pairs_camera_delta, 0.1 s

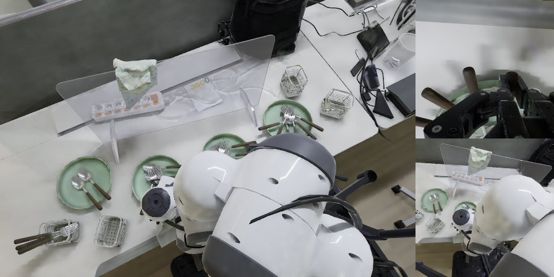R -141 255 949, -5 30 95, -87 45 -19, 14. Camera 1039, 0 -38 -92

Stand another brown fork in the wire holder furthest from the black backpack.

position x=-11 y=-14 z=-40 rotation rx=-2.7 ry=+2.8 rz=+1.5 grip=-14
